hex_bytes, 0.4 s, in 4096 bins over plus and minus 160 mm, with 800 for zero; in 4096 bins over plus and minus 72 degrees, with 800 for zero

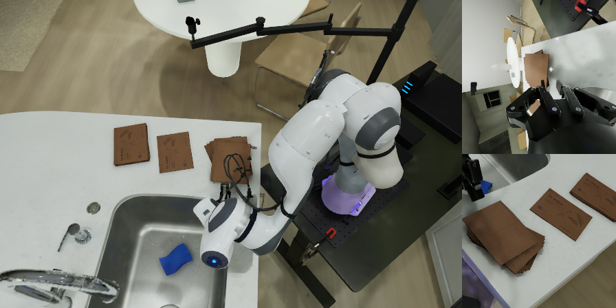R -8 998 505, 8 53 84, -1 85 -53, 34. Camera 1039, 0 84 55, 100 -1 0

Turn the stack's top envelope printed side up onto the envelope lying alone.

8097FB7FF8068008089D2
